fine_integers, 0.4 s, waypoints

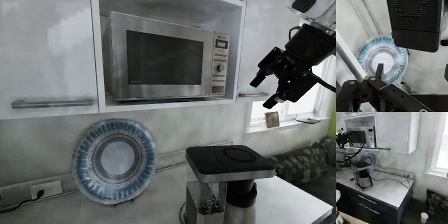R 435 126 565, 61 5 -79, -71 49 -52, 87. Camera 215 536 603, 83 -51 -21, -52 -85 2
43533,12595,56472,-12964,21634,-3824,8653

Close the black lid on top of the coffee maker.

43691,12407,56655,-12841,21713,-3907,8716
